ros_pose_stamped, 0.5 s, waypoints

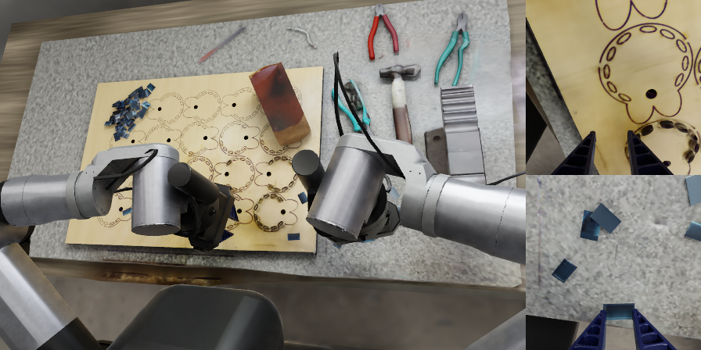R 269 -160 65, -1 0 -100, 24 -97 0, 23. L 278 102 66, 0 0 -100, 97 -25 0, 27. Camera 143 -203 870, 28 29 -92, 8 -96 -27
right_pose: {position: {x: 0.2685, y: -0.1599, z: 0.0651}, orientation: {x: -0.993, y: -0.121, z: 0.003, w: 0.002}}
right_gripper: {position: 0.0232}
left_pose: {position: {x: 0.2784, y: 0.1025, z: 0.0662}, orientation: {x: 0.789, y: 0.614, z: 0.002, w: 0.000}}
left_gripper: {position: 0.0275}

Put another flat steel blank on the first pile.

right_pose: {position: {x: 0.3004, y: -0.1057, z: 0.0756}, orientation: {x: -0.992, y: 0.128, z: 0.002, w: 0.002}}
right_gripper: {position: 0.0000}
left_pose: {position: {x: 0.2895, y: 0.2915, z: 0.0734}, orientation: {x: 0.920, y: 0.391, z: -0.002, w: 0.000}}
left_gripper: {position: 0.0279}
